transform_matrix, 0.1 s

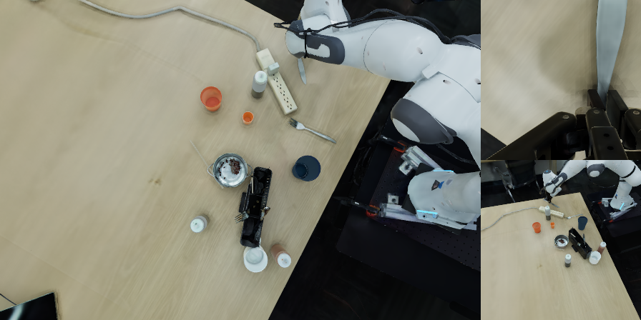R 606 -315 13, 0 0 -100, 79 61 0, 11. Camera 585 283 1034, 3 -11 -99, -90 -44 2
matrix: -0.609 0.793 -0.001 0.606 0.793 0.609 0.003 -0.315 0.003 0.001 -1.000 0.013; gripper: 0.011

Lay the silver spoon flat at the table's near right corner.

matrix: -0.609 0.793 -0.001 0.604 0.793 0.609 0.002 -0.312 0.002 0.001 -1.000 0.017; gripper: 0.000
